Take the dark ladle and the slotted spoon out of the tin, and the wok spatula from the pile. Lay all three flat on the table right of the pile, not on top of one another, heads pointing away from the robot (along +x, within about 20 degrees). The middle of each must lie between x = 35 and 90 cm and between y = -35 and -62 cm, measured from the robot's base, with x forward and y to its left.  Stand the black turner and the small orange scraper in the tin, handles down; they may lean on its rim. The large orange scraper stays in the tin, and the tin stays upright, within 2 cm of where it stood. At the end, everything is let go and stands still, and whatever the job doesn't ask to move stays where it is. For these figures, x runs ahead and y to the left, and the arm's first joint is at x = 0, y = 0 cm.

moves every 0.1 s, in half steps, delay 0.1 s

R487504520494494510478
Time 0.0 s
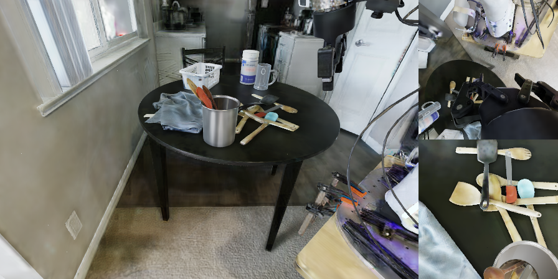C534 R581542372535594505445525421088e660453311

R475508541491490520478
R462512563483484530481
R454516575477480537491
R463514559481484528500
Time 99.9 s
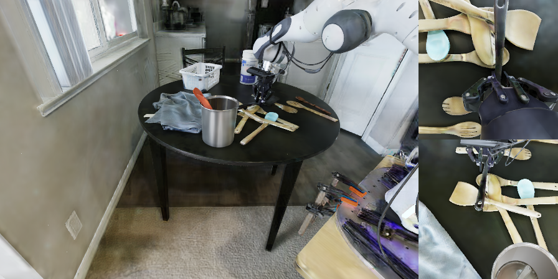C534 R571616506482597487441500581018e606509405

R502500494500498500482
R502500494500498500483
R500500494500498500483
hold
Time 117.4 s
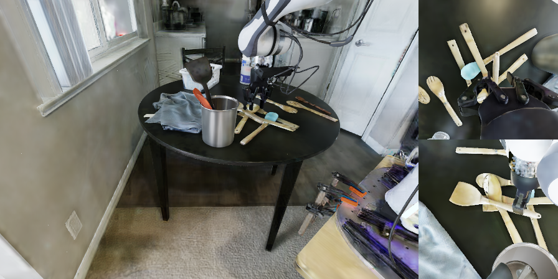C534 R557597453504599490407500464051e592473362

hold
hold
R500522500
R500540502
R498544504500498500500
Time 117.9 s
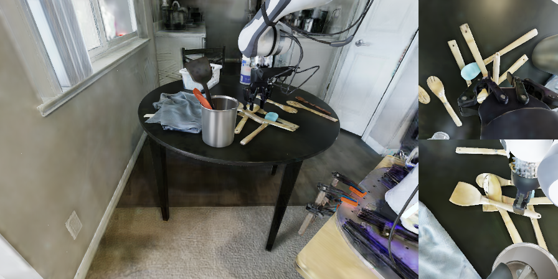C534 R557598452505599490407501463051e592473362

R498552512
R496554518
R497552520
R495548520
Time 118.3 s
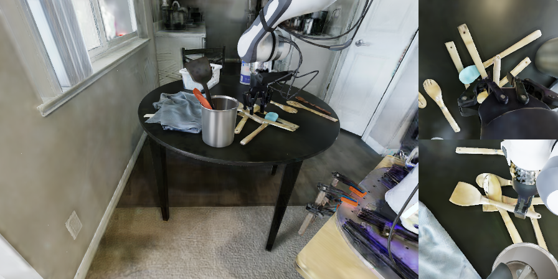C534 R557603451506599489407502463051e591474363

R493538520
R493534520
R491534520
R491532520502498506500
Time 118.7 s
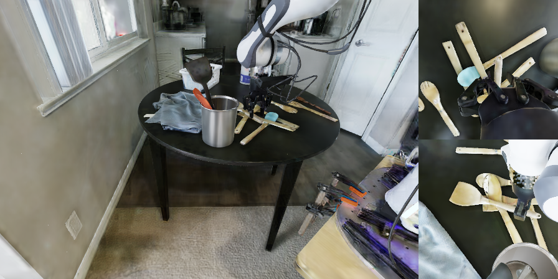C534 R558606451506599489407502463051e590476364

R491532520502498506500
R493532520
R493530520
R493528520502498504490
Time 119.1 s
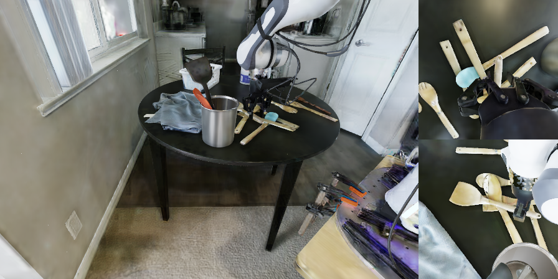C534 R558608451506599489407501463051e589476365

R493526520502498504490
R493524520502498504493
R491522520
R491520522
